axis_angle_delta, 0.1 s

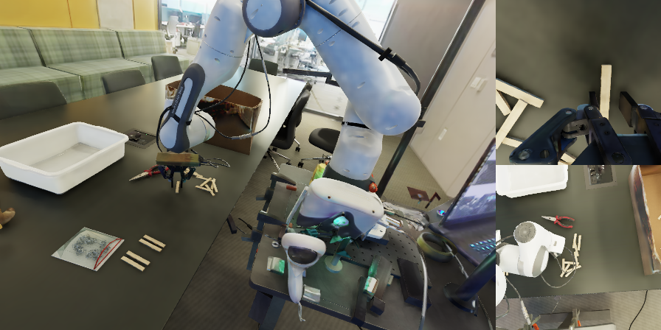R 554 26 15, 0 0 -100, 85 53 0, 27. Camera 89 662 599, 25 -82 -51, -91 -38 16

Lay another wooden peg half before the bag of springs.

position: -0.1 0.0 -0.1; rotation: -0.13 0.99 0.01 0.4; gripper: 0.0
